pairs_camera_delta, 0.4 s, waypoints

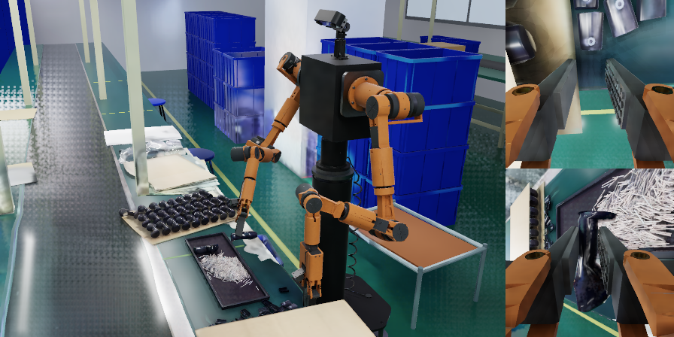R -48 218 1743, -17 85 -50, -22 46 86, 16. L 166 400 1514, 1 94 35, -29 -34 90, 26. Camera 915, 0 -94 -34

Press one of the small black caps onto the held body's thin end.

R: position x=+0 y=+0 z=+0 rotation rx=+0.0 ry=+0.0 rz=-0.1 grip=-16 | L: position x=+0 y=+2 z=+1 rotation rx=-0.2 ry=+0.2 rz=+0.0 grip=+2
